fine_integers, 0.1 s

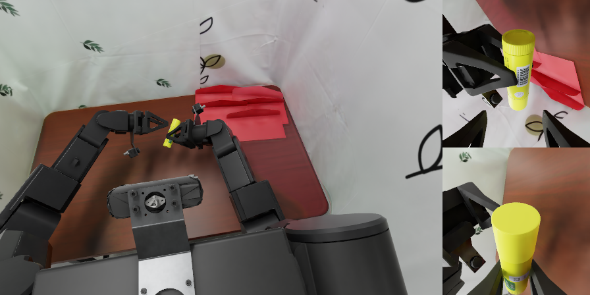R 483 25 134, 28 89 -35, 14 -40 -91, 24. L 514 48 168, 10 -91 -41, 54 39 -74, 53. Camera -17 -46 818, 53 -10 -84, -18 -98 0
48308,2460,13366,-19422,466,-3747,2359,51397,4822,16836,5988,22769,-14257,5301

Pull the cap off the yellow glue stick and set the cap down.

48308,2460,13366,-19422,466,-3747,0,51528,3953,16399,5965,22771,-14252,5458
